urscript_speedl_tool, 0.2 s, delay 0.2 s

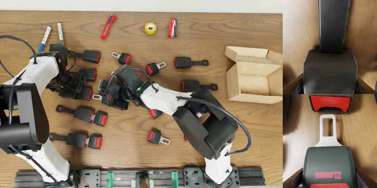R -103 771 247, -64 77 8, 15 2 99, 51. L -222 766 269, 21 98 -5, 18 1 98, 49. Camera 788, 3 94 33, 100 -3 0

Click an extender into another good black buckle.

speedl(in_tool([0.022, -0.007, 0.010, -0.02, 0.02, 0.05]), a=5) # right
rq_move(231) # right
speedl(in_tool([0.000, 0.000, 0.000, 0.00, 0.00, 0.00]), a=5) # left
rq_move(240) # left
